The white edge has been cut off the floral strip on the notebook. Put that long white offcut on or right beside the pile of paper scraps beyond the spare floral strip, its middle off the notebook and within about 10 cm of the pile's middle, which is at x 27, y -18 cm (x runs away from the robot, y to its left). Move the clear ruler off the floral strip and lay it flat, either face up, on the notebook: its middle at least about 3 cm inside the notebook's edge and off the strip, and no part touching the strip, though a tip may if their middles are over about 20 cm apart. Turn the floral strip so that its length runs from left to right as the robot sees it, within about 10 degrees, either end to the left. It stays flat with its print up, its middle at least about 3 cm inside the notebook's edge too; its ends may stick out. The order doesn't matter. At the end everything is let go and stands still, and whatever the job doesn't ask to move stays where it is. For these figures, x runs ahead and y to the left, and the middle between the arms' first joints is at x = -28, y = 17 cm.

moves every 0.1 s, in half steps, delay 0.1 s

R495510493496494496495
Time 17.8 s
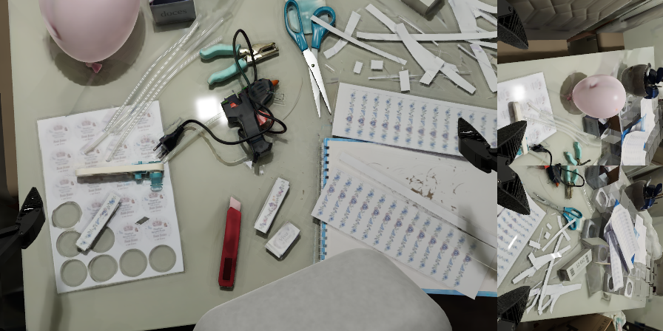C577 R587730323467558574592502539093e593720204 L419730296508560580599501489093e447719181

R491520485493490493500
R486532477487484489490
R482542472483478486491
R479546468483474484486
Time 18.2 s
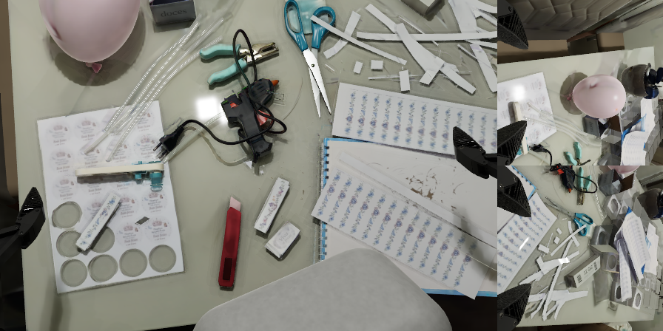C577 R584735319464566566587498549084e600717204 L419730296508560580599501489093e447719181

R479550464482476482489
R477550464482474482485e569468510
R475550464481472484490
R479552462480474482486
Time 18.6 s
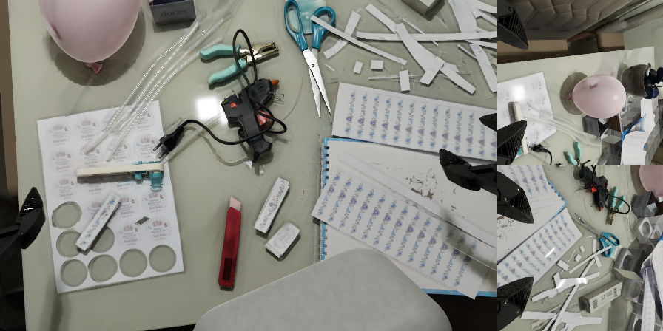C577 R580744312462578550576495565068e613711206 L419730296508560580599501489093e447719181

R479552462480474482489
R477548466481474484485
R481542470483478484489
R488528479489484489493
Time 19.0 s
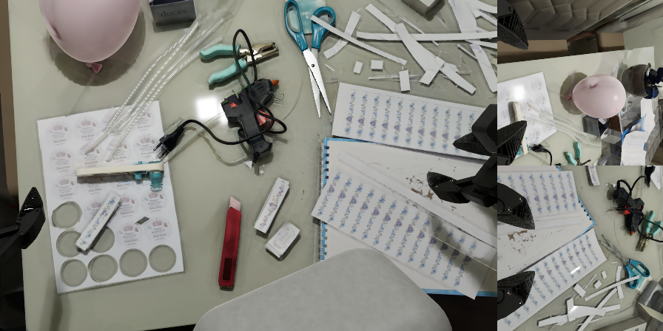C577 R576754305465588532563497577053e623706212 L419730296508560580599501489093e447719181

R489522483491486491491
R489524485491488493492
R489520487493488493494e504498520
R493516487495492493500e501500514
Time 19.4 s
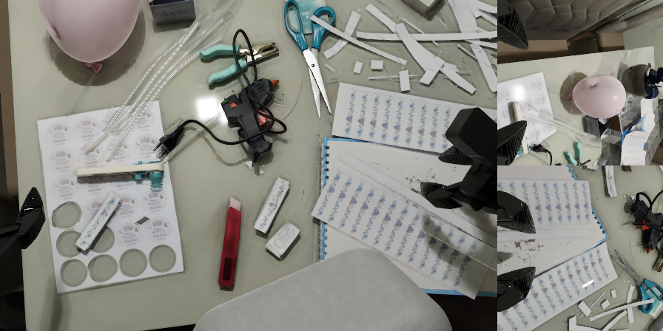C577 R574758302468591524556498583045e627703218 L419730296508560580599501489093e447719181

R493512491496494496500
R497510494496496498495
R498510496496496498495
R497510494496494498500
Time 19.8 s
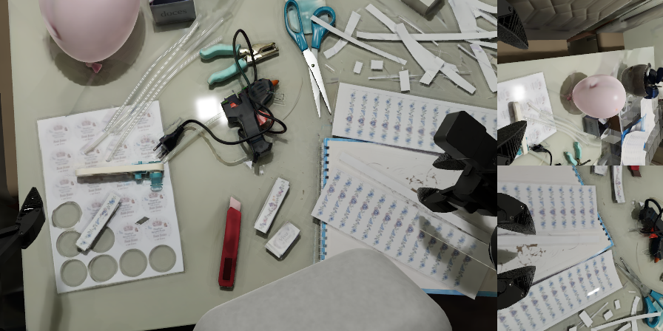C577 R573760300469593521553499585041e628703220 L419730296508560580599501489093e447719181

R495510493496494496500
R495510493496494496500
R496506496e495506506
Re492508499
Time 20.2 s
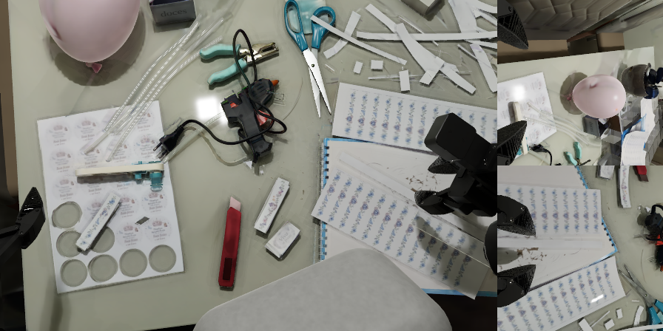C577 R573761299471594518550499587040e628702222 L419730296508560580599501489093e447719181

R496504498
hold
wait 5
R500518496498500500495
R501536490500500500495
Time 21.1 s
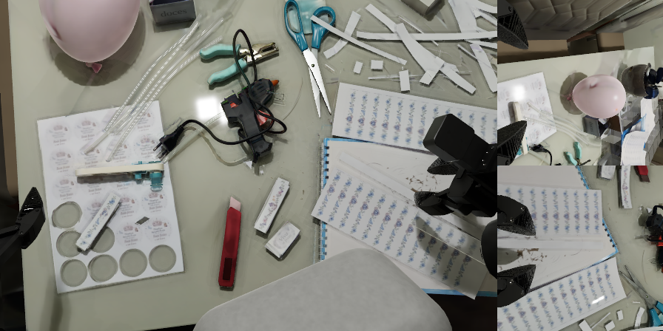C577 R572763299470594518550499587039e627704221 L419730296508560580599501489093e447719181

R499544486498500500493
R501540486498502500493
R501528492500502500493e484512478
R501524492498500500493
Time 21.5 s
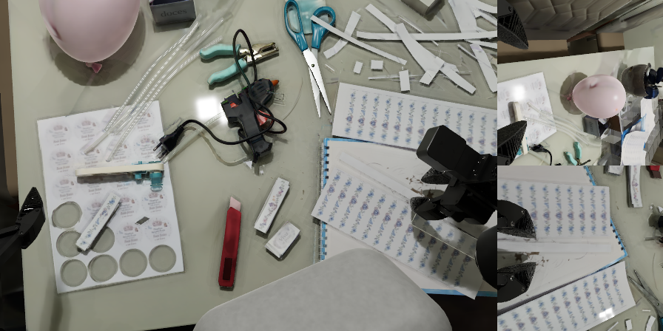C577 R572771297471594517550499587031e625705217 L419730296508560580599501489093e447719181

R500520496500500500493
R500518498500500500493
R500512498500502502494
R502508500
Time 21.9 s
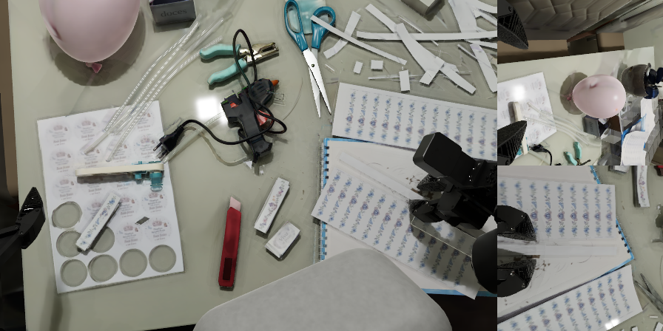C577 R572774296470594517550500587023e623707214 L419730296508560580599501489093e447719181

R502510500
R502510500
R502510500
R500510500
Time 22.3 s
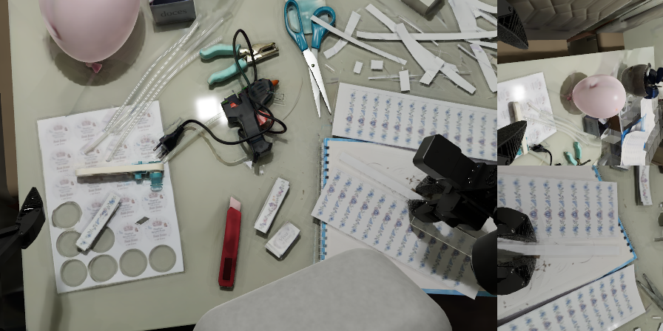C577 R572776296470594518550499587021e622707213 L419730296508560580599501489093e447719181

R500508500
R502508498498500500495
R502508496498500500495
R502506496498500498495
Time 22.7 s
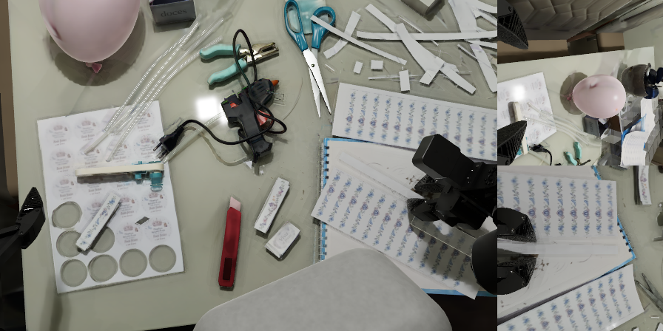C577 R572776297469593518549499587019e622707213 L419730296508560580599501489093e447719181

R504508496498502498493
R504508496498502498493
R506506497498502500493
R506506497498502498493
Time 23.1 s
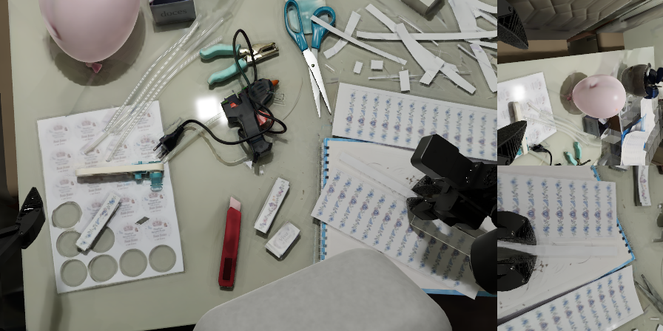C577 R571776297469594518549500587015e622707213 L419730296508560580599501489093e447719181

R506506497498502498494
R506506499498502498495
R506506499498500498495
R506506499498500498506
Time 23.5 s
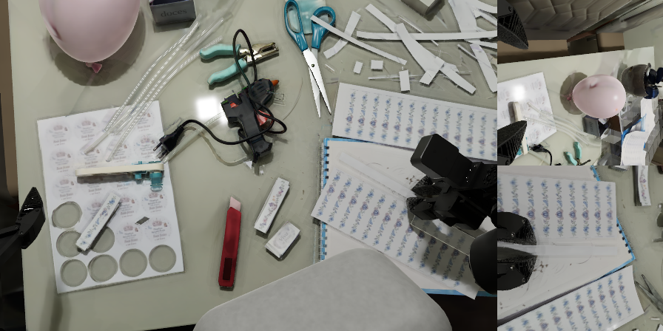C577 R571776297470594517549500587014e622707214 L419730296508560580599501489093e447719181

R506506497
R506506497e495502493
R506506497
R506506497
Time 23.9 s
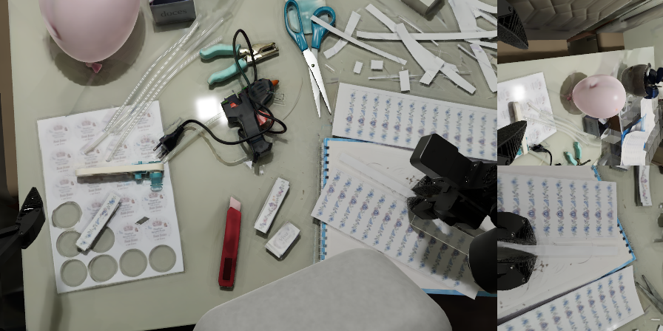C577 R571776297470594517549499587014e621708214 L419730296508560580599501489093e447719181

R506506497
R506506497
R506506497
R506506497
R506506497
R506506497
R506506497
R506506497
R506494503
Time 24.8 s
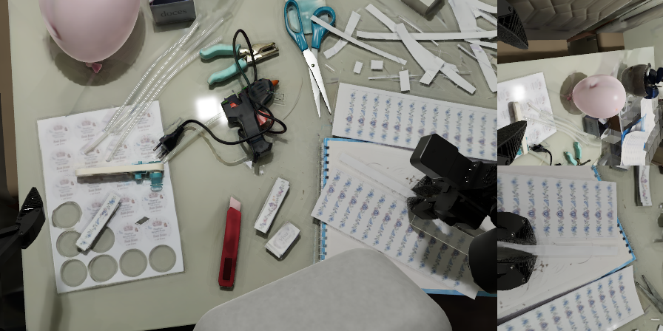C577 R571776297470594517549499587014e622707214 L419730296508560580599501489093e447719181

R507482509498498500500
R506462525500492500500
R507444539502490500500
R509452559504490500500
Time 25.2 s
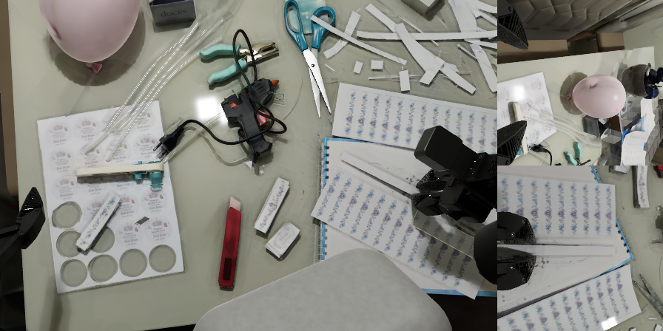C577 R573771299470594514545501589014e624706220 L419730296508560580599501489093e447719181

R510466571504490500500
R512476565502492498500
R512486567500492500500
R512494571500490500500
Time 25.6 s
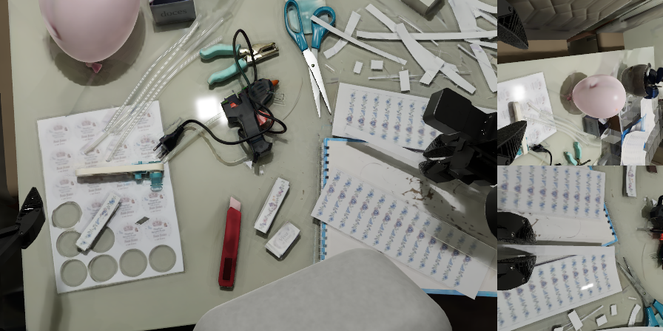C577 R574766312468594513539501592014e626704231 L419730296508560580599501489093e447719181

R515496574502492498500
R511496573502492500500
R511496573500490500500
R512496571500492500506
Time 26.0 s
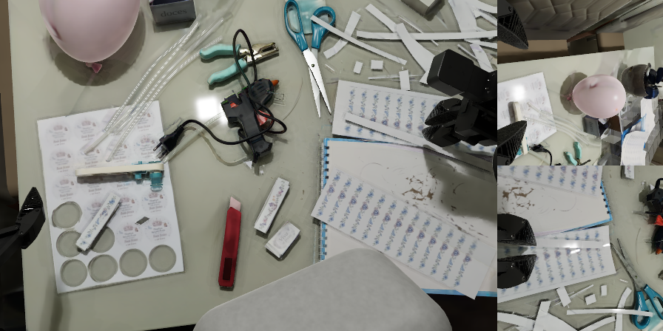C577 R576766326468594511532500595011e624703241 L419730296508560580599501489093e447719181

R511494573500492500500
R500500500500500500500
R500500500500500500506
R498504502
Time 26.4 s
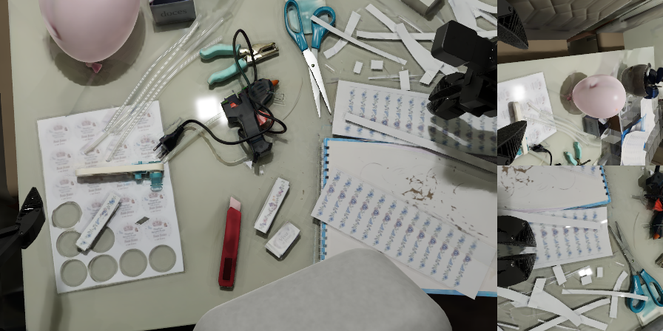C577 R577767331467594509529501596007e623702248 L419730296508560580599501489093e447719181

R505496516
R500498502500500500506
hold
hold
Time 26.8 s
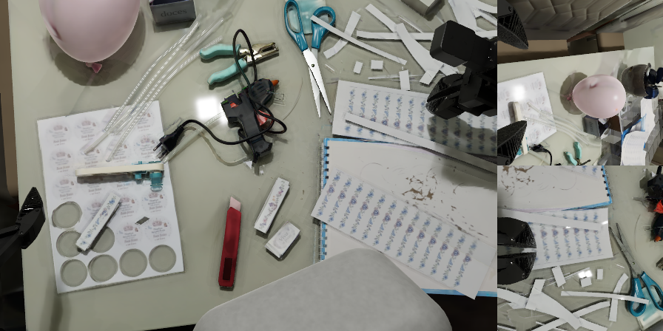C577 R578766333467594510529500596003e623702248 L419730296508560580599501489093e447719181

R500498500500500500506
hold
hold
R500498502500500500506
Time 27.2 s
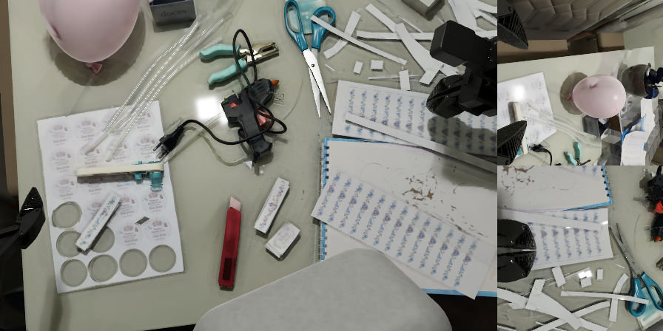C577 R578766333467594509529500596000e623702248 L419730296508560580599501489093e447719181

hold
hold
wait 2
R500500482500504500533
R499498464500508500533
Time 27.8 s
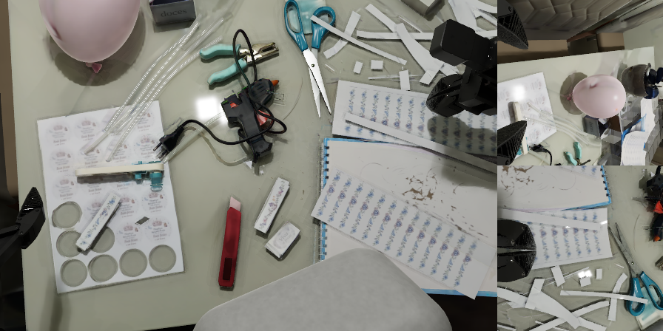C577 R578766332467594510530501595006e623702247 L419730296508560580599501489093e447719181

R498498458500508500530
R497498462502506500514
R499498468502506500506
R500498474
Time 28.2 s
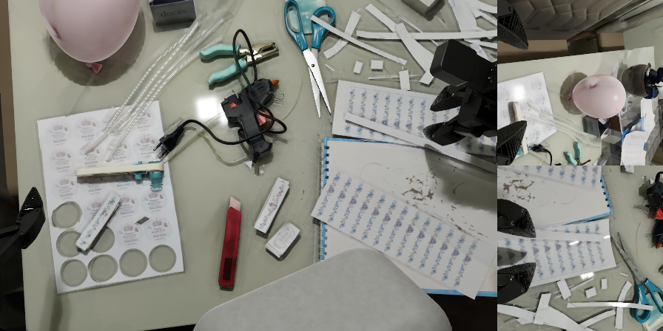C577 R577766324468594512535500594035e625703241 L419730296508560580599501489093e447719181

R500498482500504500500
R499498486
R499498488
R499498490502502500500
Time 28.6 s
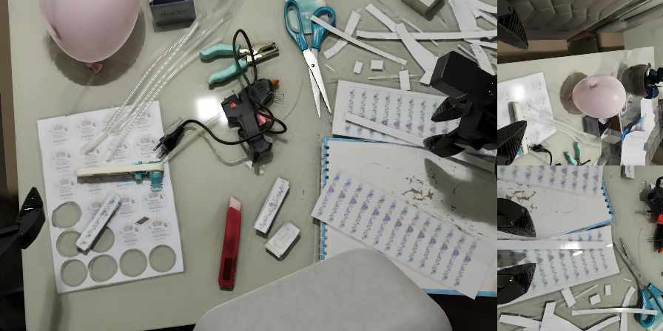C577 R577766321468594512537501593036e626703238 L419730296508560580599501489093e447719181

R501498490
R499498490500504500500
R499498490
R498498496
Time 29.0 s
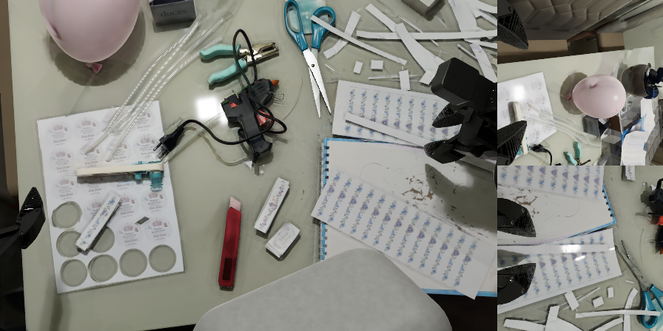C577 R577765319469594513539501592036e626703236 L419730296508560580599501489093e447719181

hold
hold
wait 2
R506508501496498504500
R512518499489496507500
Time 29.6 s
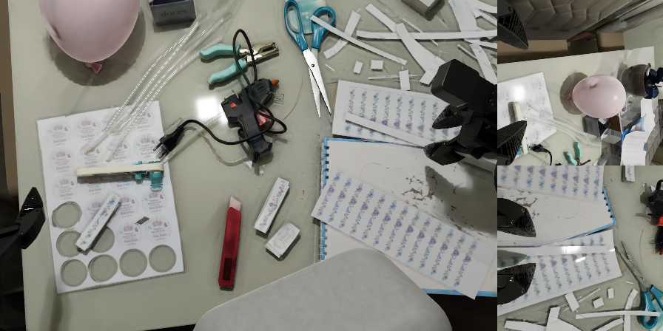C577 R577766318467594511538502593036e626703236 L419730296508560580599501489093e447719181

R518524500483496507495
R520522504483496507495
R514522503490498503493
R510522501496500500493
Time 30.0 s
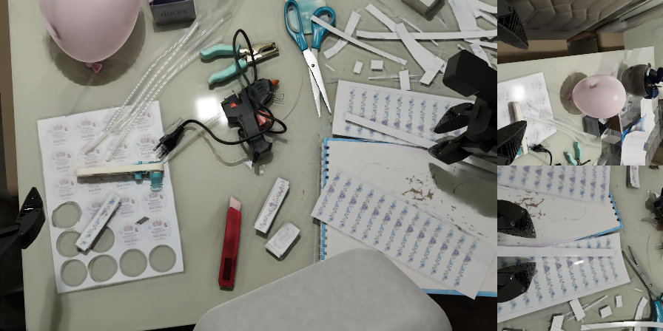C577 R580770318463593501535513593031e626703239 L419730296508560580599501489093e447719181

R502518498498500500493
R500510498498500502495
R498508498
R498510498
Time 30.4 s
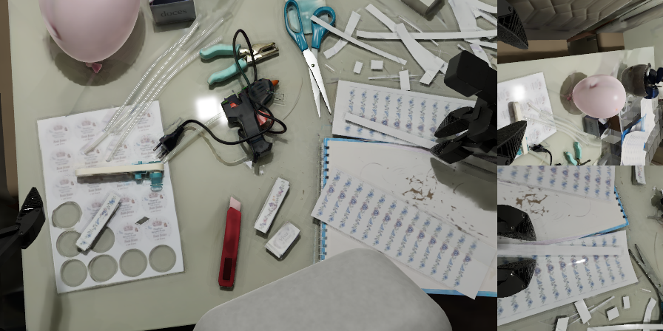C577 R581773318463593500535514593025e625703239 L419730296508560580599501489093e447719181

R498512498
R498512498
R500512498
R498510498
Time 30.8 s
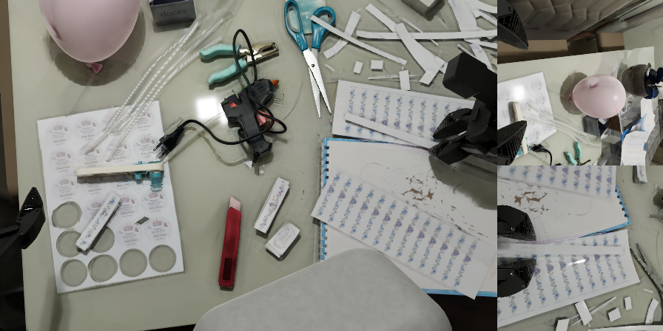C577 R581775318463593500535514593025e625703239 L419730296508560580599501489093e447719181

R498506496500500500495
R498504498500500500495
R498502498500500500493
R498502496500498500493
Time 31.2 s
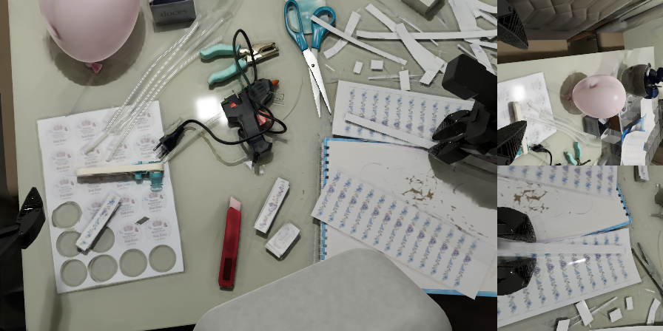C577 R581775318463593501535513593020e625704239 L419730296508560580599501489093e447719181

R498502496500498500493
R500502496498500500493
R500502498498500500493
R500502498500500500493
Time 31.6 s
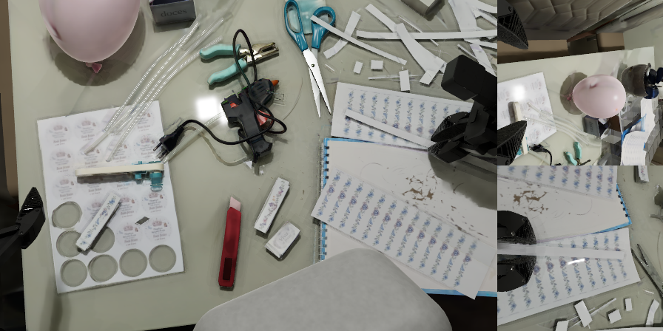C577 R580775318463593500535513593016e625704238 L419730296508560580599501489093e447719181

R502502498500500500495
R502502498500500500506
hold
hold
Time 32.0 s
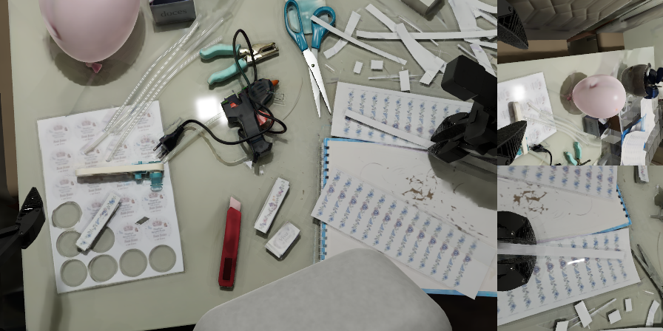C577 R580775318463593501535513593015e625704238 L419730296508560580599501489093e447719181

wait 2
R500500500
R500496500
R500494500
R500492500
R498484502
R498478502
R497468506
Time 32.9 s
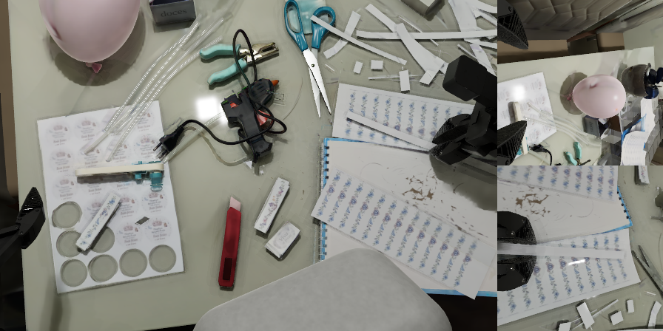C577 R581774317463593499535514593015e625703238 L419730296508560580599501489093e447719181

R497462508
R497472510
R497484510
R497490508
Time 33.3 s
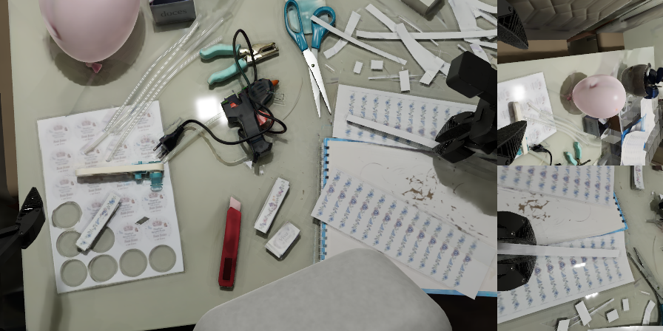C577 R581771316463593499535514593015e626702239 L419730296508560580599501489093e447719181

R497490508
R497490508
R497490508
R497494506
R498496504
